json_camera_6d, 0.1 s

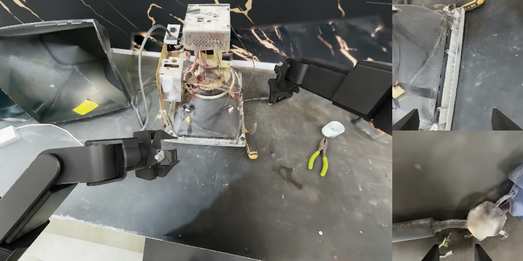R 333 -131 677, 1 47 88, 100 1 -2, 27. L -56 50 403, 67 -3 74, 7 100 -3, 55. Base. Camera 540, 0 -50 -87
{"right": {"position": [0.333, -0.131, 0.677], "rotation": [0.019, -0.883, 0.470, 1.000, 0.011, -0.019], "gripper": 0.027}, "left": {"position": [-0.056, 0.050, 0.403], "rotation": [0.737, -0.072, -0.672, 0.071, 0.997, -0.030], "gripper": 0.055}, "base": [0.000, 0.000, 0.000]}

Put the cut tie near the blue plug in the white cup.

{"right": {"position": [0.334, -0.129, 0.680], "rotation": [0.019, -0.883, 0.470, 1.000, 0.011, -0.019], "gripper": 0.028}, "left": {"position": [-0.056, 0.050, 0.404], "rotation": [0.737, -0.073, -0.672, 0.071, 0.997, -0.030], "gripper": 0.056}, "base": [0.000, 0.000, 0.000]}
